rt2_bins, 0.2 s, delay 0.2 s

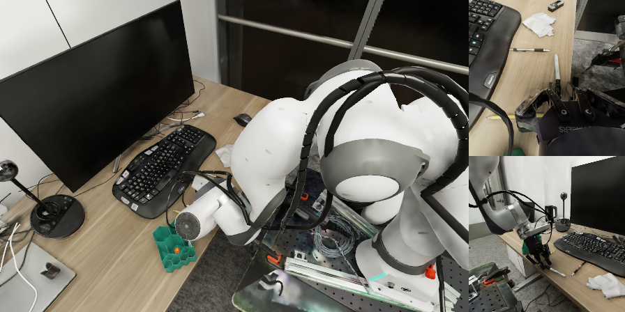R 524 82 20, 16 -61 -77, -97 -26 0, 42. Camera 235 444 837, 36 -55 -76, -84 -54 0

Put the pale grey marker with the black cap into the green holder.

0 128 128 128 128 127 128 254
